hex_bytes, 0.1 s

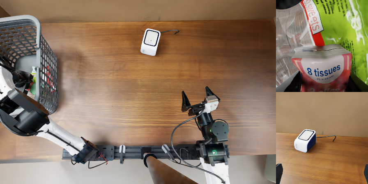R 243 700 222, -19 4 98, 98 3 19, 104. L -550 812 288, -16 98 11, 24 -7 97, 51. Camera 893, 0 95 30, 100 0 0

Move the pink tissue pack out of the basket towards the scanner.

800800800800800800000800800800800800800902
